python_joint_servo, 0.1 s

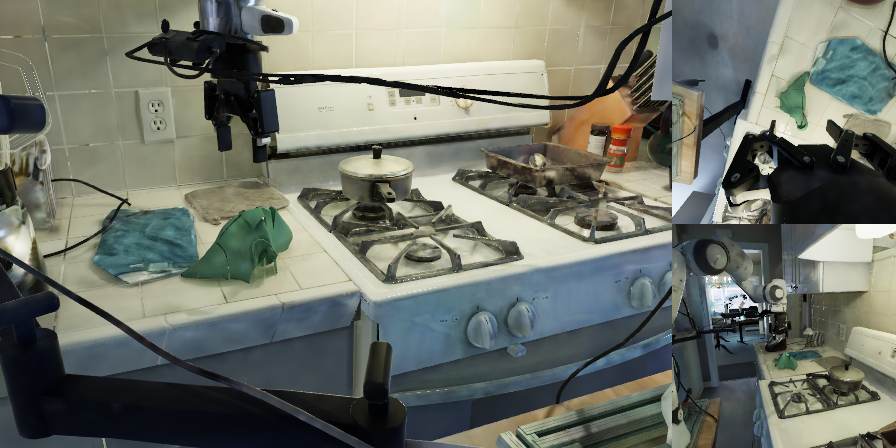R joints 30 21 12 -98 -6 118 113, 498 421 185, 0 0 -100, 93 37 0, 88. Camera -286 581 395, 86 -34 -37, -37 -93 0
arm.servo_j([0.517, 0.366, 0.214, -1.709, -0.097, 2.060, 1.968])
arm.gripper.move(0.088)

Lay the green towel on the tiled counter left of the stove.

arm.servo_j([0.521, 0.373, 0.211, -1.701, -0.097, 2.058, 1.970])
arm.gripper.move(0.087)
